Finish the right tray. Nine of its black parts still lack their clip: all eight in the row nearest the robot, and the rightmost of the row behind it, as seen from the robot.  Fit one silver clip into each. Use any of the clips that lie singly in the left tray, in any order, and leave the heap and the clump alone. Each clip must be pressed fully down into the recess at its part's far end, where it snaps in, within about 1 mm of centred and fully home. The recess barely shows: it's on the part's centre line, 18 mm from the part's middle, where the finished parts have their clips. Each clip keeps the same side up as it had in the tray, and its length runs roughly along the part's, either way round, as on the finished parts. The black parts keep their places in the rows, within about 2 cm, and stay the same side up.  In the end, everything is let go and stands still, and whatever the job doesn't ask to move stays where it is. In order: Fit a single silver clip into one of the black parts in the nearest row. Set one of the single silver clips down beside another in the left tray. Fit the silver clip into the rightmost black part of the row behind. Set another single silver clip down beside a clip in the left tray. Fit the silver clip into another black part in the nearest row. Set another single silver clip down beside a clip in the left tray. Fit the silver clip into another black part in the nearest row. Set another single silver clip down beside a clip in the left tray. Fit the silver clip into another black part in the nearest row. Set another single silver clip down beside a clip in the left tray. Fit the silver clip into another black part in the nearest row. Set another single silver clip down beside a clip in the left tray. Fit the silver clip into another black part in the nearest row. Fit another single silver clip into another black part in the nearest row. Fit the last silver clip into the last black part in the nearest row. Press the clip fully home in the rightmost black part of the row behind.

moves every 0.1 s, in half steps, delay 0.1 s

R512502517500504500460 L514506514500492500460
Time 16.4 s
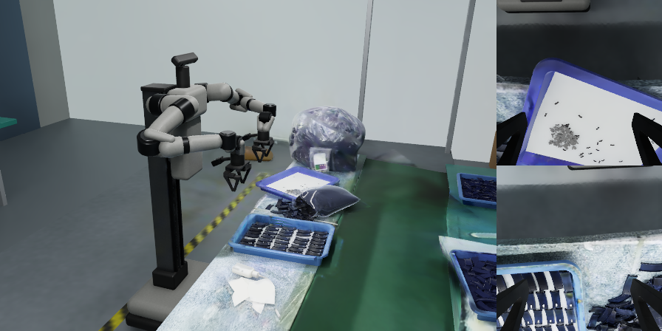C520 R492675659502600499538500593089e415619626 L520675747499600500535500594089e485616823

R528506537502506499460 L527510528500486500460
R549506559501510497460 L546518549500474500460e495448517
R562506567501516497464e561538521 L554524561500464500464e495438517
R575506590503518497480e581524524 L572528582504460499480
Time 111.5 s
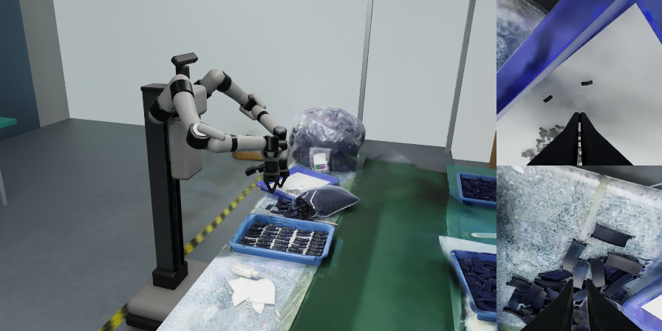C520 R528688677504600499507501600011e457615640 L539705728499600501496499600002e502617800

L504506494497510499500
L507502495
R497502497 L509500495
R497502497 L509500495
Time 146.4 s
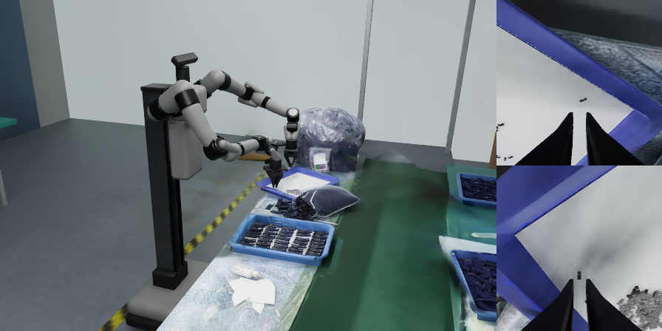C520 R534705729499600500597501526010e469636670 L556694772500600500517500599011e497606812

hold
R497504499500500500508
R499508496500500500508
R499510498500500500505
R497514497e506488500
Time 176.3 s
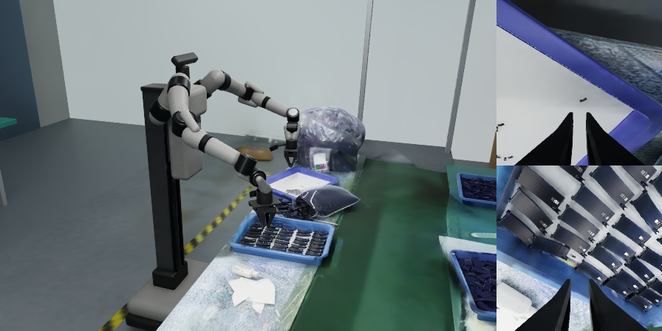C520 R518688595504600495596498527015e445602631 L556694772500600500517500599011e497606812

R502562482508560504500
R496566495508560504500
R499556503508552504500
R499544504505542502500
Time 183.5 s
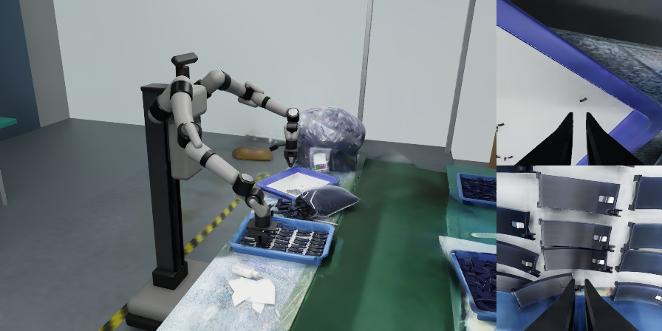C520 R514706592499600502597502477008e448612634 L556694772500600500517500599011e497606812

R501488491
R502490493
R503492497
R503490497
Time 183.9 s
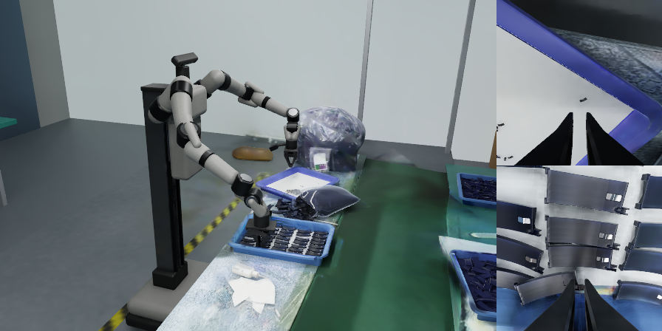C520 R513706591499600502598501479008e448612633 L556694772500600500517500599011e497606812

R505490496
R505488496
R505490496
R504490494
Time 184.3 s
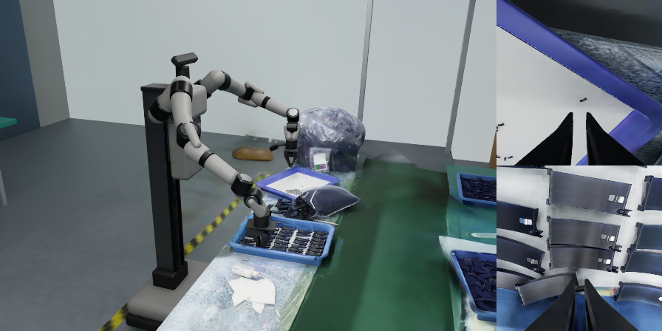C520 R513706592499600502598501480008e447612633 L556694772500600500517500599011e497606812

R503492497
R504494499
R503494497
R504496499
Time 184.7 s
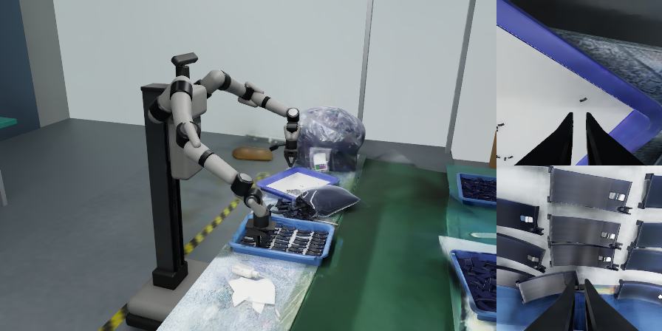C520 R513706591499600502598501480008e447612633 L556694772500600500517500599011e497606812

hold
hold
hold
hold
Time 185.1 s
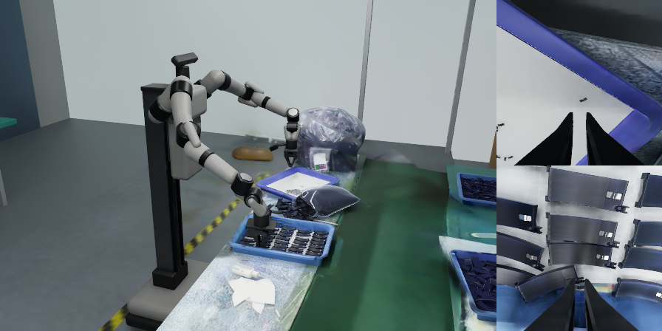C520 R513705591500600502598501480008e447612633 L556694772500600500517500599011e497606812

hold
R499500503500492500500
R496498506501486502500
R492500503499484503500
R492502501499484503500
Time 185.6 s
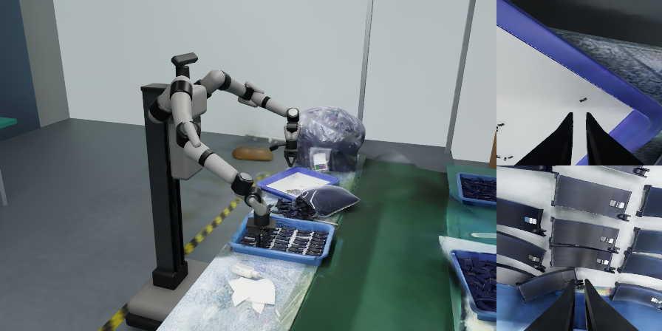C520 R514705592499600502599501487008e447612633 L556694772500600500517500599011e497606812

R491502499499486504500
R490504502499486504500
R492506507499484504500
R491506505501484504500
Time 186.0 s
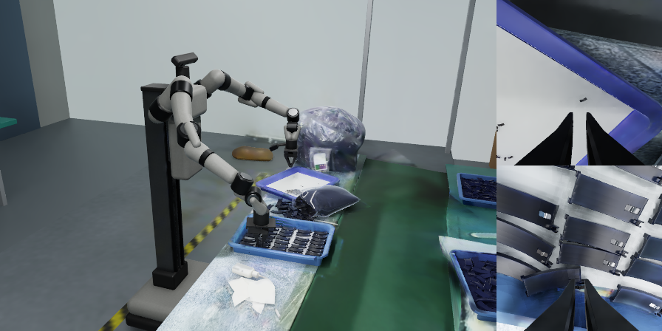C520 R512705593497600501600503500008e448612633 L556694772500600500517500599011e497606812

R492508503501492502500
R492514503
R492514501
R494510500
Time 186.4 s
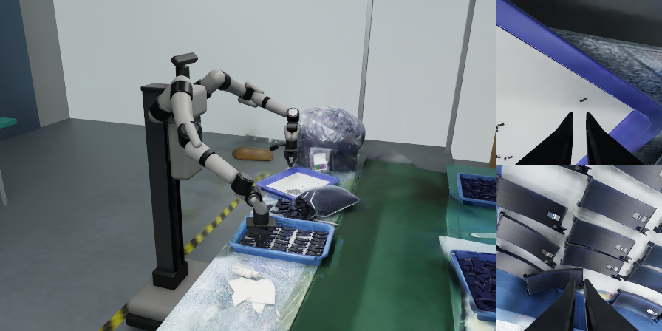C520 R512705593497600501600503504008e449612634 L556694772500600500517500599011e497606812

R494508502
R494508500
R494508500
R494508500
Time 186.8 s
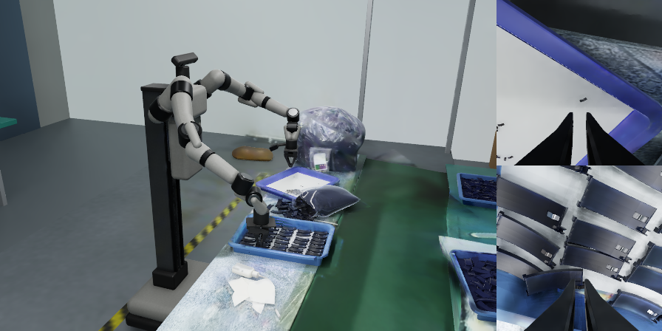C520 R512705593497600501600503504008e449612634 L556694772500600500517500599011e497606812

R494508500
R496506499
hold
hold
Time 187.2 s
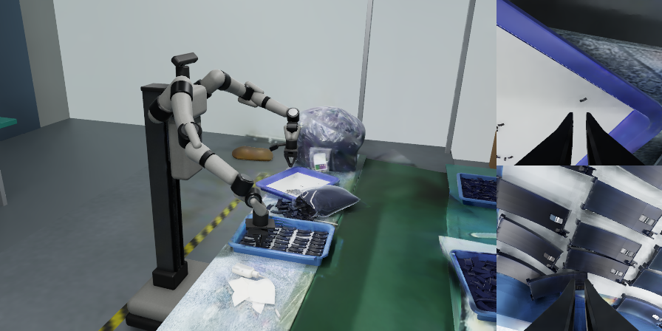C520 R512706593496600501600504504008e449613634 L556694772500600500517500599011e497606812

hold
R500502500
hold
R500504500
R500506500
R500508500
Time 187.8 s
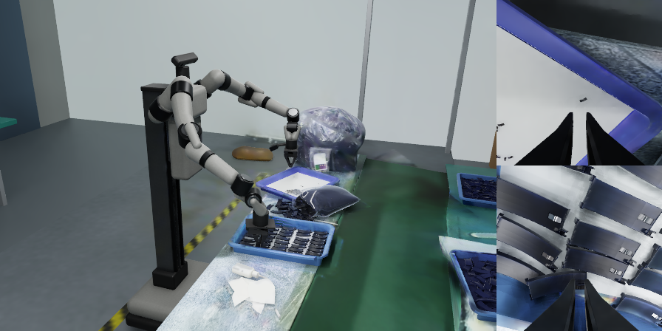C520 R512706593496600501600503503008e449613634 L556694772500600500517500599011e497606812

R501508502
R499506504
R498506505
R499506504
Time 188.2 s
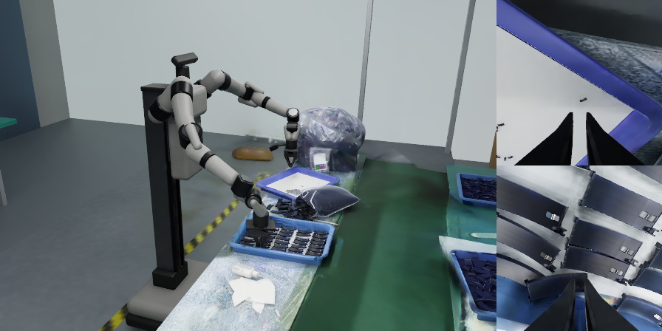C520 R512707592497600501600503503008e450614634 L556694772500600500517500599011e497606812

R499506504
R499506504
R499504503
hold
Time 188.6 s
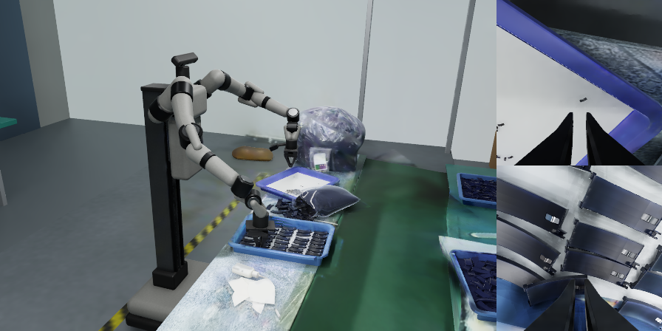C520 R512707593496600501600504503008e450614634 L556694772500600500517500599011e497606812

hold
hold
hold
hold
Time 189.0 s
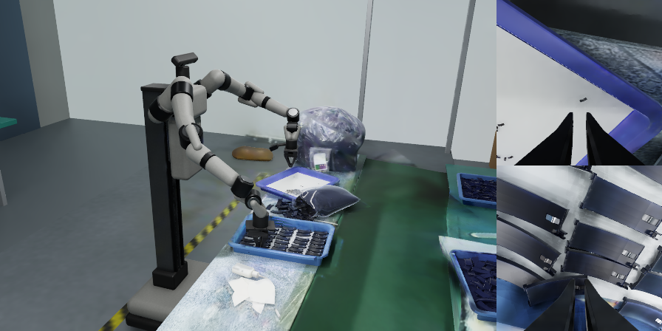C520 R512707593496600501600504503008e450614634 L556694772500600500517500599011e497606812

hold
R501502502
R501500502
R501498502
R500496500
R501494497500502500500
R503494497499506498500
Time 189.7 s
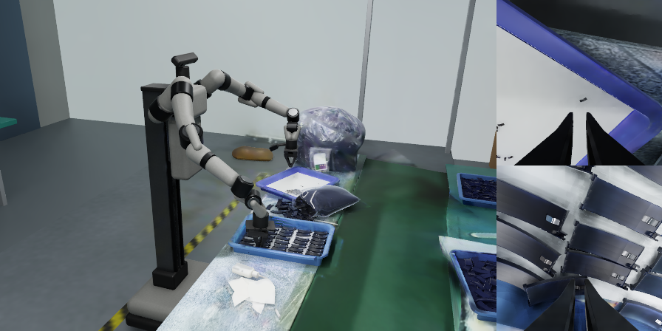C520 R512708593496600501600504503008e450614634 L556694772500600500517500599011e497606812

R505492496499508498500
R508492493499510496500
R510492492498510494500
R510492492498510494500
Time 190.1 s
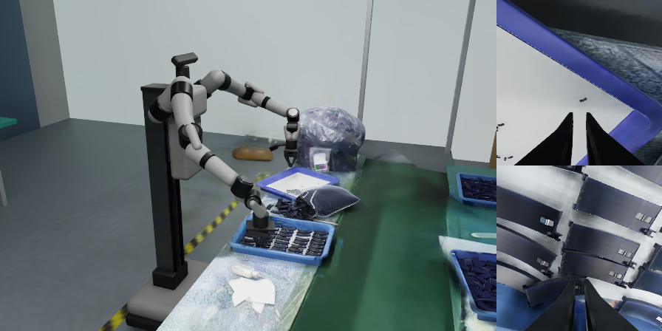C520 R512708593498600502600502497008e449614634 L556694772500600500517500599011e497606812

R512492491498512494500
R512494491498514494500
R510492492498512494500
R510492492498512494500
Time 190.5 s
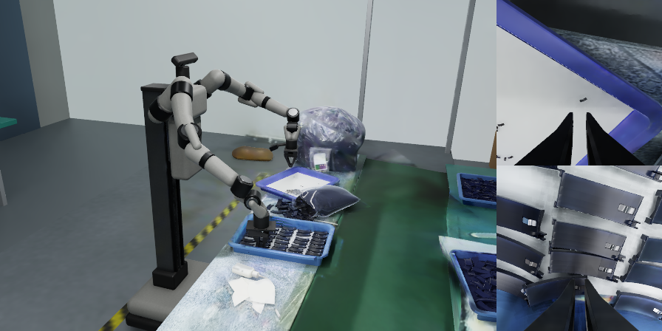C520 R514708592502600501599498489008e448613634 L556694772500600500517500599011e497606812

R512492491498512494500
R512494491499512496500
R510494492499512496500
R511494494498512494500
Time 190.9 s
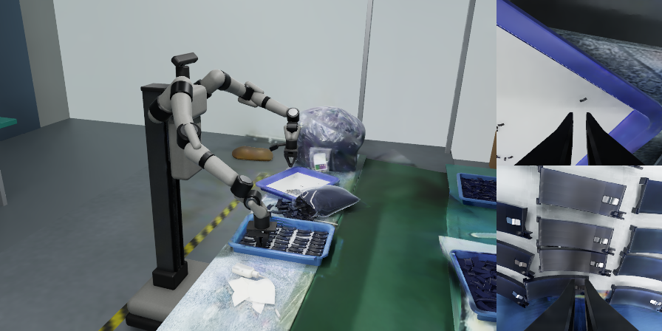C520 R515707591504600500598496481008e448613633 L556694772500600500517500599011e497606812

R512494493498512494500
R511494494499510496500
R508496493499508496500
R508498497501506496500
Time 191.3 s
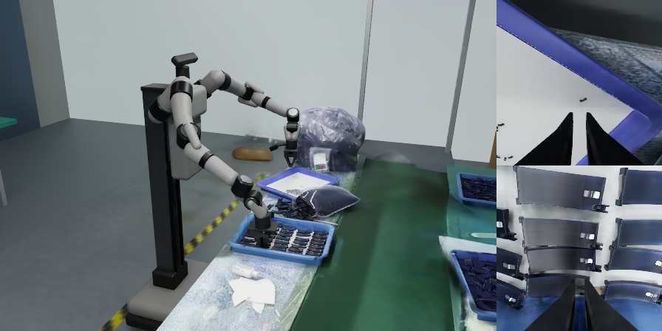C520 R517707590507600499597493476008e448613633 L556694772500600500517500599011e497606812

R506498498
hold
R504498501
hold
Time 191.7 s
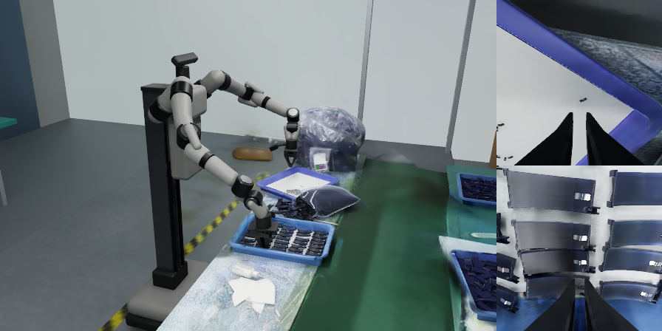C520 R518707590508600500596492474008e448613633 L556694772500600500517500599011e497606812

hold
hold
R501498497500502500506
R501496497500502500506
R499494498500500500504
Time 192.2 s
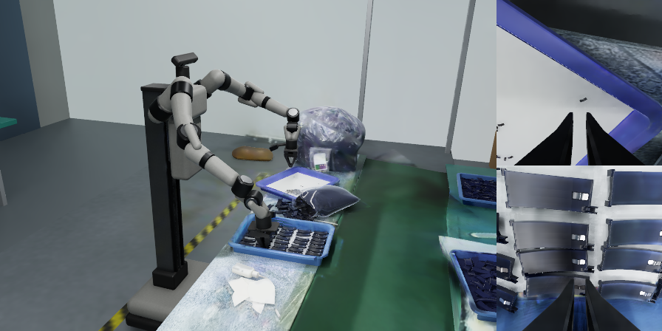C520 R518707590508600499596492474011e448613633 L556694772500600500517500599011e497606812

R499490498
R499486496
R499482496
R503472497
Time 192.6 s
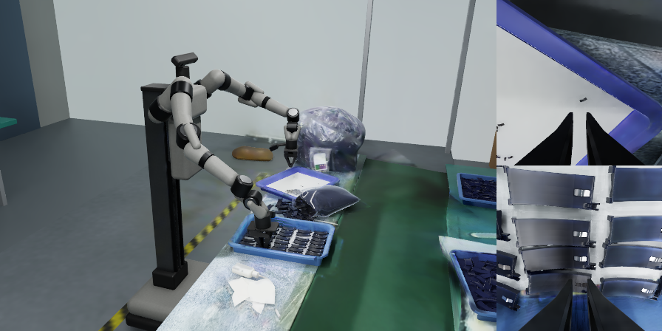C520 R517706590509600500596492473012e447612633 L556694772500600500517500599011e497606812

R501466496
R499454498
R498446501
R496434508
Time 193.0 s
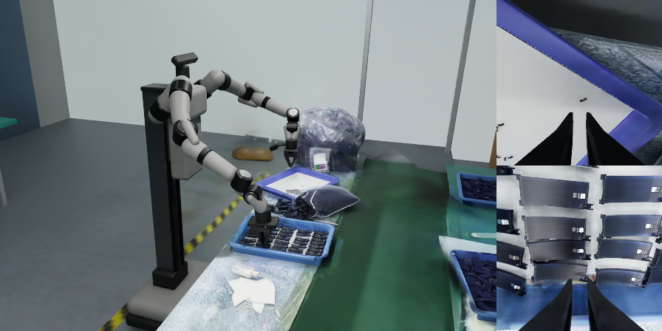C520 R517701591509600500596491473012e444608631 L556694772500600500517500599011e497606812

R493428515
R490428520
R489432521
R490450519
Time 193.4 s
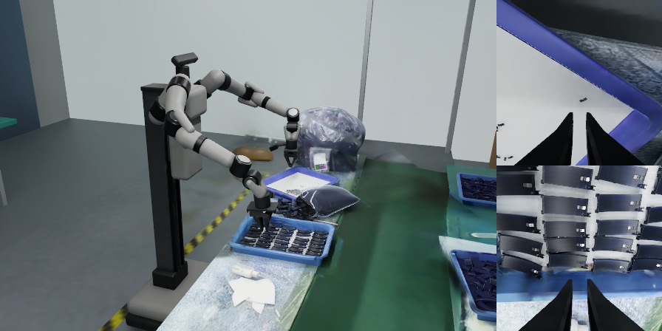C520 R517689596509600500596491473012e438600629 L556694772500600500517500599011e497606812

R492466513
R492486507
R494494502
R496496499
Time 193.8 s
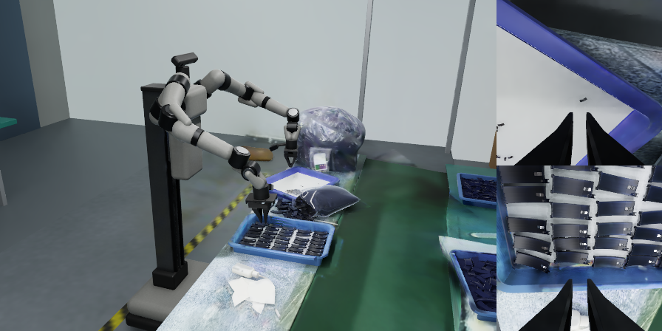C520 R516683598510600500596491473012e434595628 L556694772500600500517500599011e497606812

R496496501
R498496501
R498496501
hold
hold
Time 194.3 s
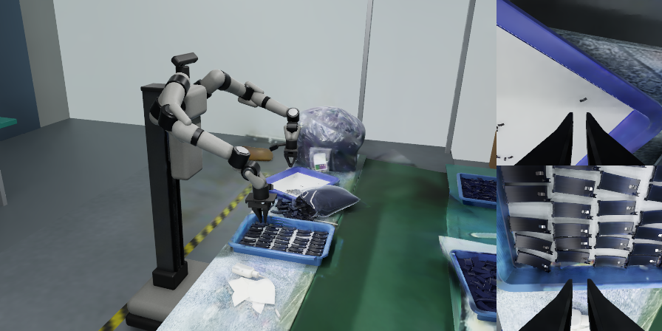C520 R516683598509600499596491473012e434595628 L556694772500600500517500599011e497606812

hold
hold
hold
hold
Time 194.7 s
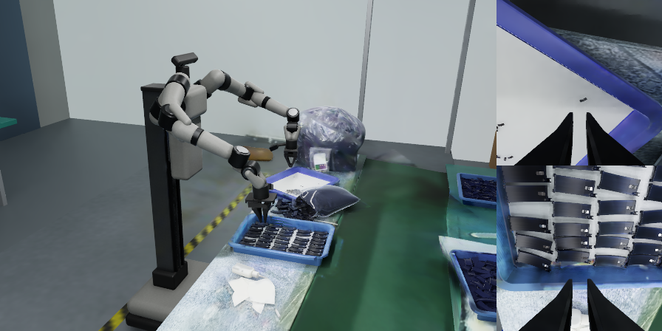C520 R516683598509600500596491473012e434594628 L556694772500600500517500599011e497606812

hold
hold
hold
hold
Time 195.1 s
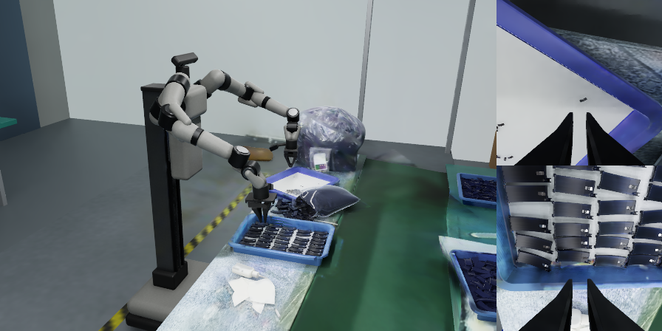C520 R516683598509600500596491473012e434594628 L556694772500600500517500599011e497606812

hold
hold
hold
hold
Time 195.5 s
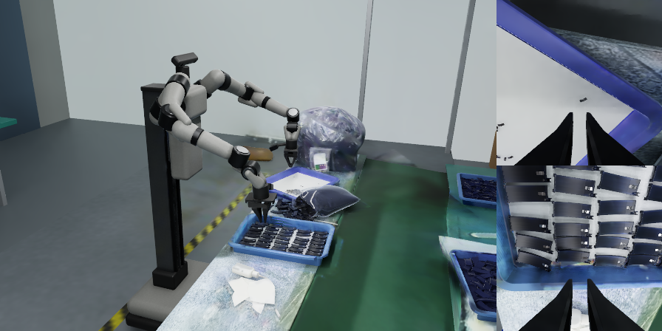C520 R516683598509600500596491473012e434594628 L556694772500600500517500599011e497606812

done
